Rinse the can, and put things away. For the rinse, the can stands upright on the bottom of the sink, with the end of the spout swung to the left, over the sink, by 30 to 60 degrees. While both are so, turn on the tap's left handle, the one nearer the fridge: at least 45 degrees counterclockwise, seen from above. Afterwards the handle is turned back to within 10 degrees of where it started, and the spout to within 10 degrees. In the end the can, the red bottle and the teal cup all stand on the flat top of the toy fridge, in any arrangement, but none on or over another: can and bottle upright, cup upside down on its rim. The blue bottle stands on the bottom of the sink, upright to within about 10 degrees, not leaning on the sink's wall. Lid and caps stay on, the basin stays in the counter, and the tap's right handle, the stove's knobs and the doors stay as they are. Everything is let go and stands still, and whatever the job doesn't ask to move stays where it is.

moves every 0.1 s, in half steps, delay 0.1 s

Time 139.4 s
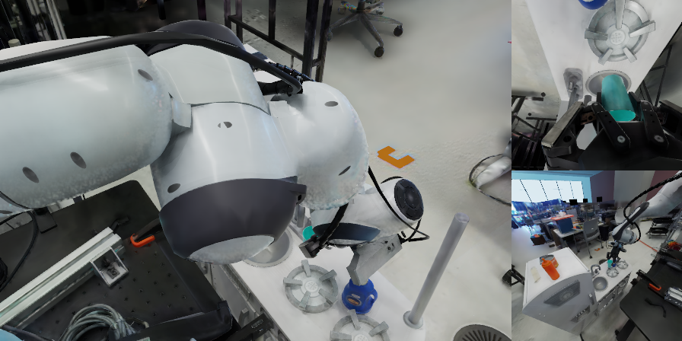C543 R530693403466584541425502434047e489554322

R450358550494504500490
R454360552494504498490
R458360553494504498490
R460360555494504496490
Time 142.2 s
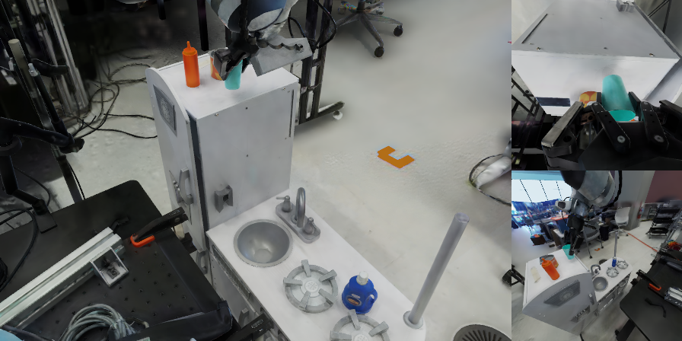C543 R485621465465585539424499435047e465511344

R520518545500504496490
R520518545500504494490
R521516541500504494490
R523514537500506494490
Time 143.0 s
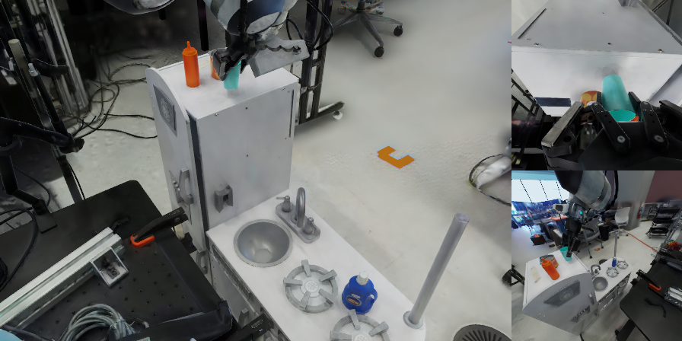C543 R485623469465585540424499435047e465514346

R521506527
R517500521
R515496516
R510494506
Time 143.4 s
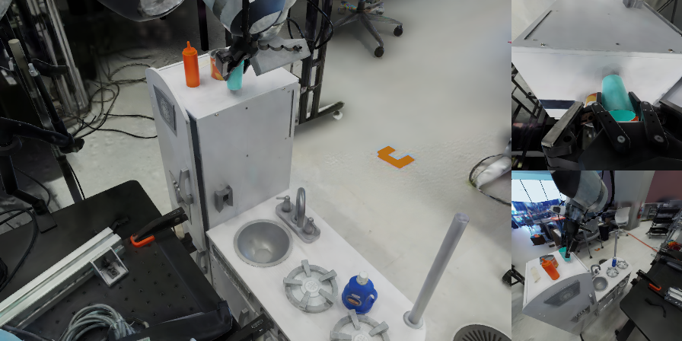C543 R486625472467586539423500436047e465517348

R506494500
R500496496
R496498494
R496498494
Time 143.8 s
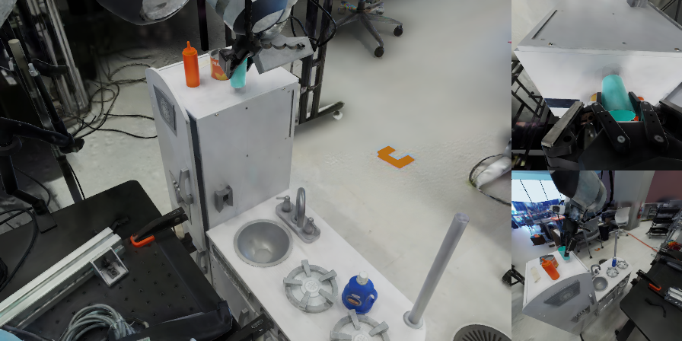C543 R488624473468586540423501437047e465517349

R496498494
R496498494
R496498494
R496498494
R498498494
R498498496
R498498496
R498498496
R498498496
R498498496
R498498496
R498498496
R498504496
R500510496
R500516498
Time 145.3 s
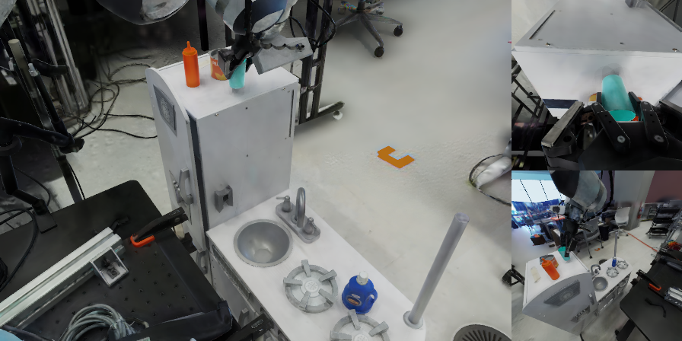C543 R487625472467586539423500436047e465517349

R500514500
R502518502
R504522504
R504526506
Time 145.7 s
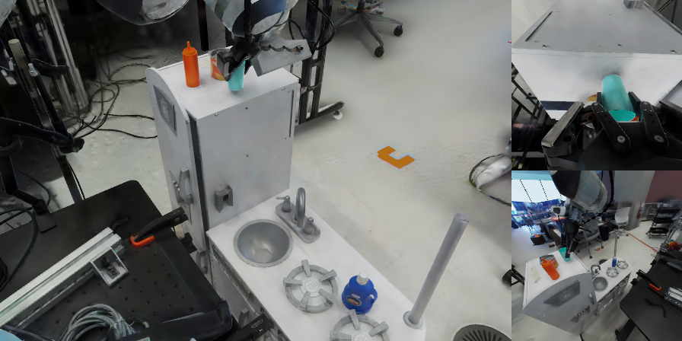C543 R487626471467586539423499436047e465517349

R506526506
R506522508
R508518510
R508516512
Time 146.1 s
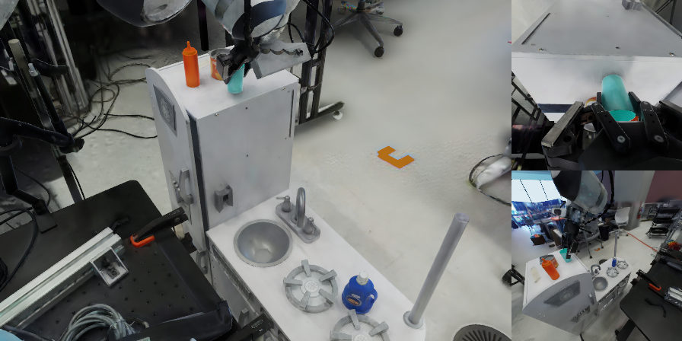C543 R486627471466586538423498436047e465518349

R508514512
R508514512
R508514512
R508510512
R506506512
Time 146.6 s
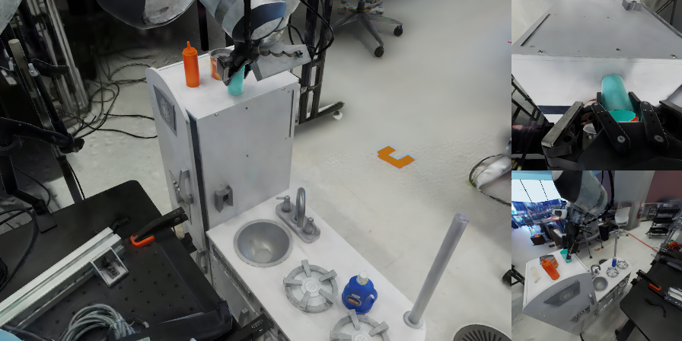C543 R487628471467586538423499436047e466518349

R504508510
R502508508
R502506506
R500500500
